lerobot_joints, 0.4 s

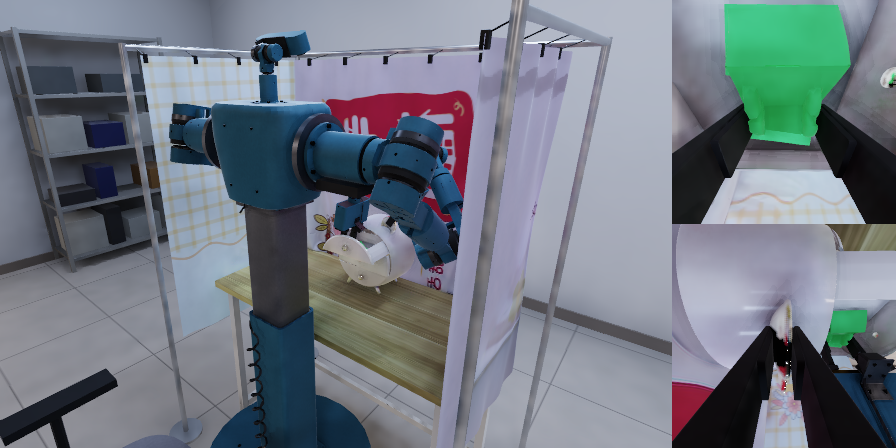R joints 146 -94 49 87 58 -101 -26, 463 -79 270, 0 53 -85, -100 0 0, 12. L joints 12 106 3 -81 -80 98 -9, 353 29 202, 0 16 -99, -100 -1 0, 49. Camera -692 -782 750, 72 60 -34, 64 -77 0
{"right_j1.pos": 146.0, "right_j2.pos": -93.9, "right_j3.pos": 49.5, "right_j4.pos": 87.0, "right_j5.pos": 58.4, "right_j6.pos": -100.8, "right_j7.pos": -26.0, "right_grip.pos": 16, "left_j1.pos": 11.9, "left_j2.pos": 106.4, "left_j3.pos": 2.6, "left_j4.pos": -81.0, "left_j5.pos": -80.2, "left_j6.pos": 98.0, "left_j7.pos": -8.6, "left_grip.pos": 68}

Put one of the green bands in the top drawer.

{"right_j1.pos": 146.0, "right_j2.pos": -93.9, "right_j3.pos": 49.5, "right_j4.pos": 87.0, "right_j5.pos": 58.4, "right_j6.pos": -100.8, "right_j7.pos": -26.0, "right_grip.pos": 11, "left_j1.pos": 10.5, "left_j2.pos": 109.7, "left_j3.pos": 5.0, "left_j4.pos": -75.7, "left_j5.pos": -82.8, "left_j6.pos": 100.0, "left_j7.pos": -7.0, "left_grip.pos": 61}
